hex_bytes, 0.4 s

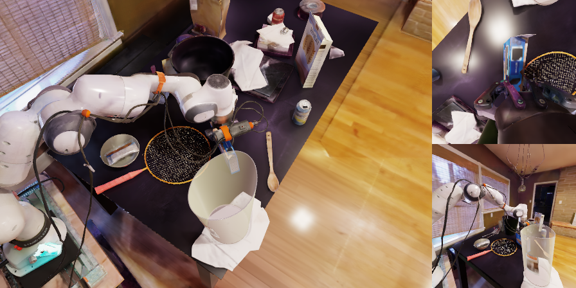R 29 1034 673, 7 100 2, -92 7 -37, 41. Camera 1174, 0 85 53, 100 0 0

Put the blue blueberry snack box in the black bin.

8017FD7F98008008008BC
